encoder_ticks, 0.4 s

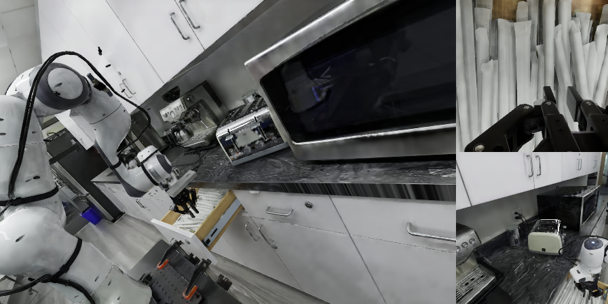R joints -9 29 31 -144 -50 160 -28, 363 216 -75, -3 -3 -100, -100 -9 3, 18. Camera 130 -686 371, 50 81 -32, 62 -58 -53
1940,2380,2405,415,1478,3863,1724,18

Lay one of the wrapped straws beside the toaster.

1939,2382,2400,415,1459,3889,1717,18
